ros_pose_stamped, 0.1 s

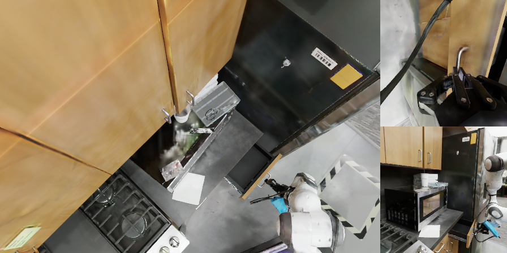R 413 -164 -91, 61 26 -75, 68 33 66, 11. Camera 437 300 1589, 26 -10 -96, -37 -93 0
pose: {position: {x: 0.4127, y: -0.1636, z: -0.0905}, orientation: {x: 0.501, y: 0.790, z: 0.293, w: 0.197}}
gripper: {position: 0.0106}

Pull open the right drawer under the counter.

pose: {position: {x: 0.4022, y: -0.1666, z: -0.0943}, orientation: {x: 0.507, y: 0.792, z: 0.286, w: 0.183}}
gripper: {position: 0.0000}
